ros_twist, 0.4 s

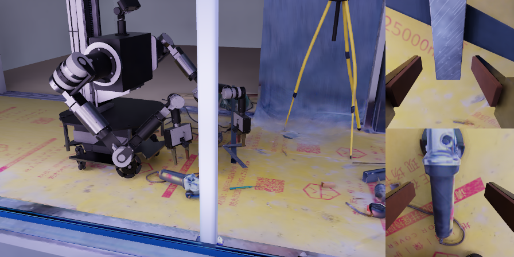R 386 -181 172, 15 -7 -99, -41 -91 0, 74. L 584 232 130, 3 0 -100, -59 81 -1, 52. Camera 980 -1681 919, -32 88 -34, 94 34 0

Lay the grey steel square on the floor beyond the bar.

right_twist: {linear: {x: 0.000, y: 0.000, z: 0.000}, angular: {x: 0.00, y: 0.00, z: 0.00}}
right_gripper: {position: 0.074}
left_twist: {linear: {x: -0.003, y: 0.001, z: -0.006}, angular: {x: 0.44, y: -0.59, z: 0.02}}
left_gripper: {position: 0.052}
